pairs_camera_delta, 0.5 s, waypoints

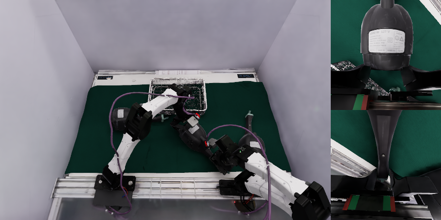R 289 289 925, -14 38 91, 73 -58 36, 40. L 112 94 1012, 44 81 37, -75 57 -35, 86. Camera 964, -4 -54 -84

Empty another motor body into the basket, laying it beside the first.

R: position x=-1 y=-2 z=+0 rotation rx=+0.7 ry=+0.0 rz=+0.4 grip=-40 | L: position x=-1 y=+4 z=-2 rotation rx=-0.8 ry=+0.0 rz=+0.0 grip=-40
